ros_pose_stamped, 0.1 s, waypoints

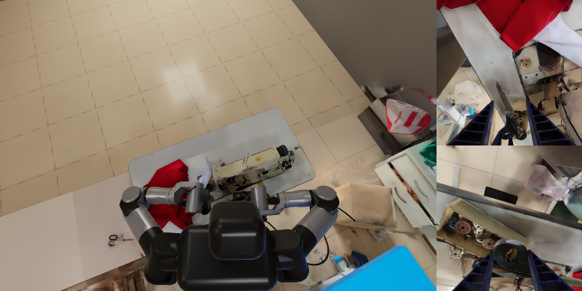R 228 -120 86, 9 7 -99, -64 77 0, 44. L 225 75 150, 7 -11 -99, 100 8 6, 43. Camera 45 20 1340, 39 0 -92, -2 -100 -1
right_pose: {position: {x: 0.2278, y: -0.1196, z: 0.0855}, orientation: {x: -0.339, y: 0.939, z: 0.019, w: 0.056}}
right_gripper: {position: 0.0441}
left_pose: {position: {x: 0.2250, y: 0.0748, z: 0.1503}, orientation: {x: 0.679, y: 0.732, z: -0.016, w: 0.062}}
left_gripper: {position: 0.0430}

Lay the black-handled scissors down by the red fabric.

right_pose: {position: {x: 0.2117, y: -0.0806, z: 0.0868}, orientation: {x: -0.351, y: 0.935, z: 0.018, w: 0.055}}
right_gripper: {position: 0.0197}
left_pose: {position: {x: 0.2107, y: 0.0333, z: 0.1293}, orientation: {x: 0.594, y: 0.796, z: -0.059, w: 0.098}}
left_gripper: {position: 0.0418}
